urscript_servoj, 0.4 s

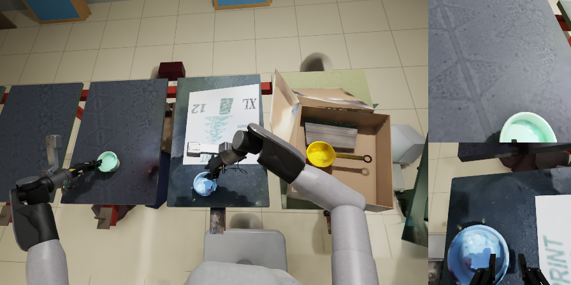R joints 62 13 -66 -80 20 57 61, 391 133 55, -14 56 -82, 99 0 -17, 29. L joints 8 70 -18 -70 -40 49 -49, 431 597 52, 59 -19 -79, -9 -98 17, 28. Camera 158 -4 933, 37 12 -92, 3 -99 -12
servoj([1.0812, 0.2341, -1.1490, -1.4042, 0.3570, 0.9930, 1.0645]) # right
rq_move(151) # right
servoj([0.1410, 1.2251, -0.3216, -1.2293, -0.7050, 0.8580, -0.8547]) # left
rq_move(153) # left

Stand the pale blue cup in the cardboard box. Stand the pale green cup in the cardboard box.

servoj([1.0674, 0.2148, -1.1588, -1.3878, 0.3589, 0.9831, 1.0441]) # right
rq_move(152) # right
servoj([0.0718, 1.2121, -0.2457, -1.2049, -0.7072, 0.8447, -0.8399]) # left
rq_move(154) # left
